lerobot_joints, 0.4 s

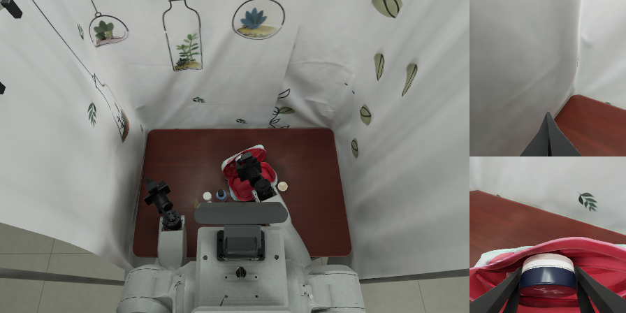R joints 8 -10 22 108 -5 -33 2, 547 -24 117, 82 38 -43, 42 -91 0, 54. L joints -30 1 4 -126 3 11 -32, 430 360 217, 83 56 -7, 56 -83 -4, 0. Camera 5 10 1346, 41 0 -91, -2 -100 -1
{"right_j1.pos": 7.6, "right_j2.pos": -9.7, "right_j3.pos": 21.6, "right_j4.pos": 108.4, "right_j5.pos": -4.9, "right_j6.pos": -33.1, "right_j7.pos": 2.3, "right_grip.pos": 60, "left_j1.pos": -29.8, "left_j2.pos": 0.7, "left_j3.pos": 3.8, "left_j4.pos": -126.1, "left_j5.pos": 2.6, "left_j6.pos": 10.9, "left_j7.pos": -32.0, "left_grip.pos": 0}

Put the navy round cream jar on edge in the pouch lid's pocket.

{"right_j1.pos": 7.4, "right_j2.pos": -9.6, "right_j3.pos": 21.7, "right_j4.pos": 108.2, "right_j5.pos": -4.7, "right_j6.pos": -33.1, "right_j7.pos": 2.2, "right_grip.pos": 74, "left_j1.pos": -29.8, "left_j2.pos": 0.7, "left_j3.pos": 3.8, "left_j4.pos": -126.1, "left_j5.pos": 2.6, "left_j6.pos": 10.9, "left_j7.pos": -32.0, "left_grip.pos": 0}
